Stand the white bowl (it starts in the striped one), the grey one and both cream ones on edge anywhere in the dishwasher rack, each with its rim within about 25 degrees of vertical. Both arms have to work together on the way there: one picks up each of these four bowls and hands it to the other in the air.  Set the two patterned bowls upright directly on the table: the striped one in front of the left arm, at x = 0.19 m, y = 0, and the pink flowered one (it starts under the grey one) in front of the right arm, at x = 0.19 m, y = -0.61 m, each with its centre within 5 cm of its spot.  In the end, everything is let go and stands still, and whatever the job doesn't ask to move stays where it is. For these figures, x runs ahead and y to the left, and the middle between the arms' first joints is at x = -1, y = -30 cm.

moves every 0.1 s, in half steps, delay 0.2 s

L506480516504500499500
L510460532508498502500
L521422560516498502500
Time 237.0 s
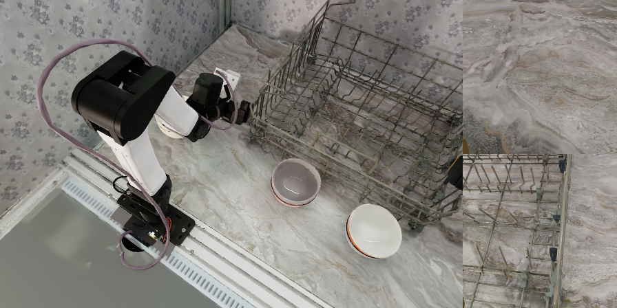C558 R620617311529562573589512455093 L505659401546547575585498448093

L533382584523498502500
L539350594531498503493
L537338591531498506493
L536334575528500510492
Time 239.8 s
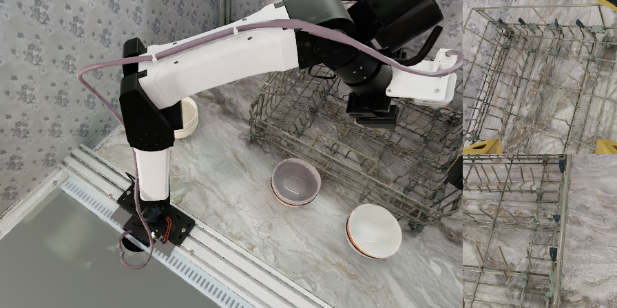C558 R620617311529562573589512455093 L573592332569572512471542414052

L486624382516546552500
L477632395519544553495
L474638404521544553500
L468642420524540554495
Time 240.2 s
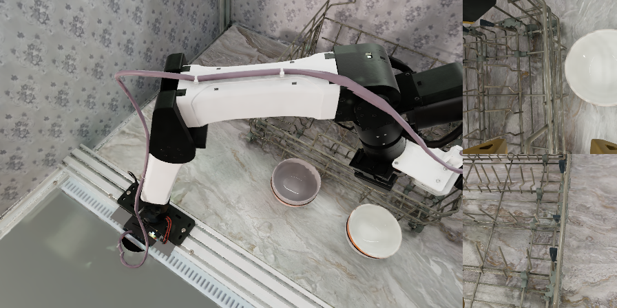C558 R620617311529562573589512455093 L575609312552585501444536425047

L465646434526538553500
L464624454525530544500
L464602471523526538500
L469564490516516528500
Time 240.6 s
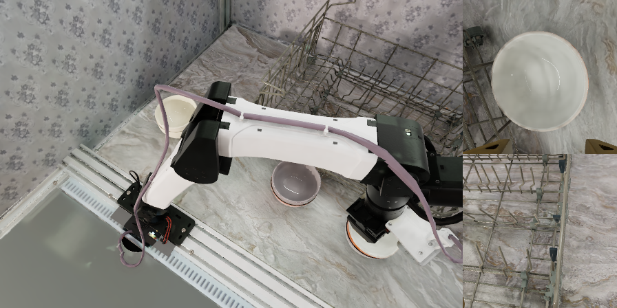C558 R620617311529562573589512455093 L573633294529596500420524445041

L475538502513510520500
L475524510510506515500
L478518510509504513500
L477518508507504514500
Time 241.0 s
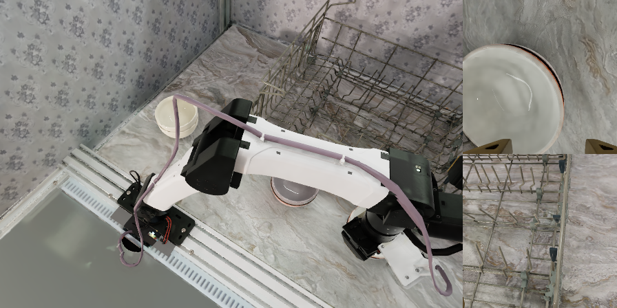C558 R620617311529562573589512455093 L572641290522598504415521452041

L478516507506502513500
L480516506506502513500
L486514505504502509500
L489510502502502506500
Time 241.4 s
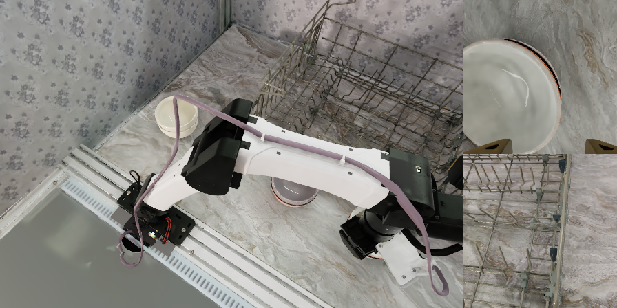C558 R620617311529562573589512455093 L571642290519598505414520453041

L496502501
L497500499
hold
hold
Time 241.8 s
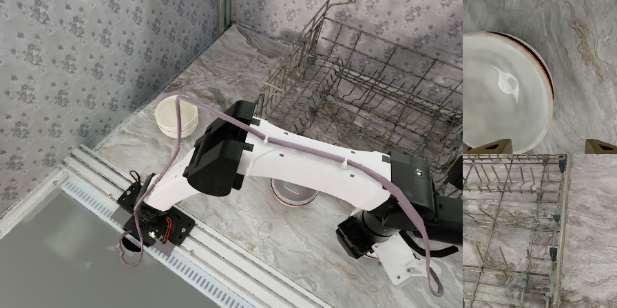C558 R620617311529562573589512455093 L569644291516598507413517454041

hold
L502496499
L502496499
L502496499
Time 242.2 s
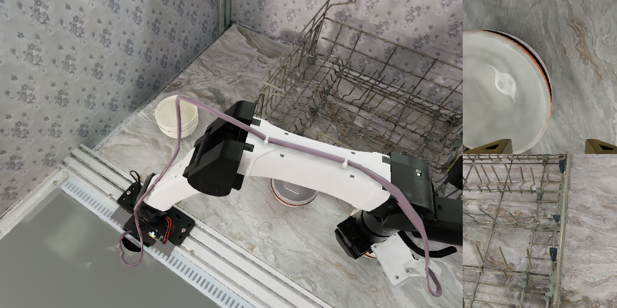C558 R620617311529562573589512455093 L569644291515599507412517455041

L500492507504510499500
L498488516510520501500
L508492526514528495500
L516496535516532492500
L517512537516532492500
L526516535514528488500
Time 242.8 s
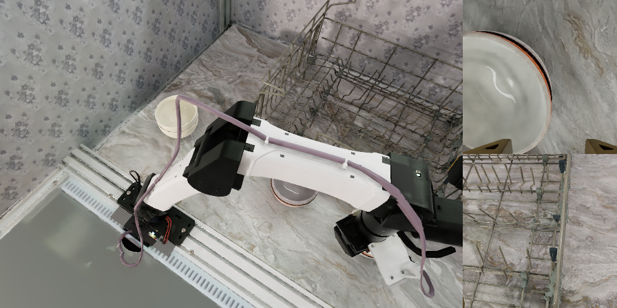C558 R620617311529562573589512455093 L568646292514599509408516464041

L527526530509520489494
L526534524505512489494
L523526516503506491495
L519518511502502492500
